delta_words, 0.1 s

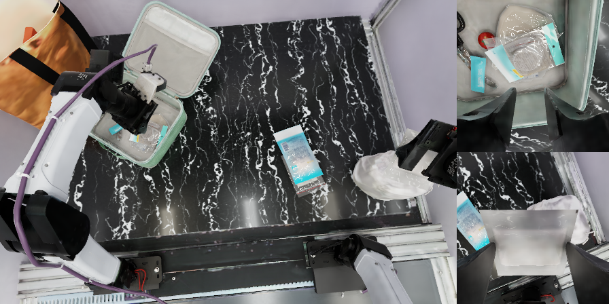R 398 497 105, 21 75 63, 95 0 -31, 85. L -253 660 232, 18 97 17, 78 -3 -63, 35. Camera 768, 0 97 23, 100 0 0

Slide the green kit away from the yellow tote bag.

R tipaway 0 close 6 L right 39 up 16 near 5 tipaway 4 ccw 6 tipright 1 open 1
